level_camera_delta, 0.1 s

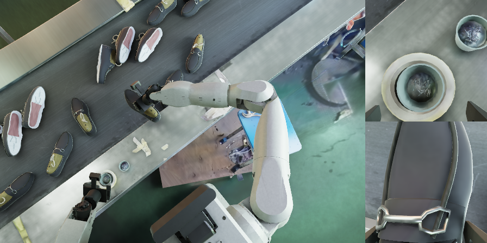R -203 1310 504, -44 89 10, 65 24 72, 70. L -371 1312 110, 8 80 59, 99 0 -13, 74. Camera 1404, 0 95 30, 100 0 0

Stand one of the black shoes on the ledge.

R512502480500502500459 L494475471499500501511
